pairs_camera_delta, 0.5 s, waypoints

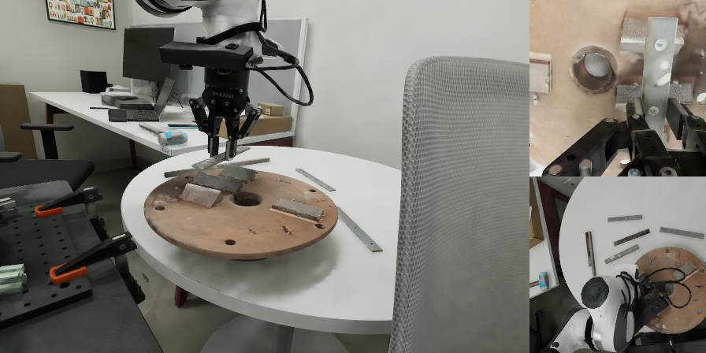R -78 -45 538, -11 94 32, -93 -21 29, 24. Camera 298, 9 -94 -34

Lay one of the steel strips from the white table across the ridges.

position x=-2 y=+14 z=+7 rotation rx=+1.4 ry=+1.2 rz=-1.4 grip=-24
